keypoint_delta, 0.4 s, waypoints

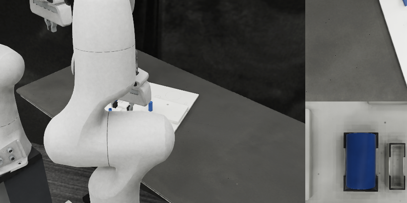R -103 730 1036, 0 100 0, 91 0 -42, 43. L -356 548 1260, -3 100 -2, 73 1 -68, 0. Camera 840, 0 57 82, 100 0 0

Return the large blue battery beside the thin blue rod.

R516547535497499501505499497 L501502504499501499499500499
